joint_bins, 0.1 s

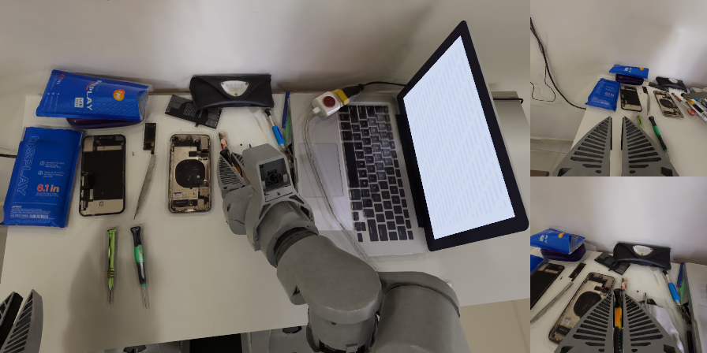R joints -75 -21 -24 -119 59 -62 -42, 589 -39 50, 71 24 -66, 27 -96 -6, 13. L joints 143 4 -10 -154 -21 34 0, 387 240 95, 88 -8 -46, 1 -98 17, 17. Camera 369 -2 609, 32 -16 -93, -10 -99 13

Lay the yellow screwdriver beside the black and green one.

119 137 120 121 124 132 113 0 128 128 128 128 128 128 128 38
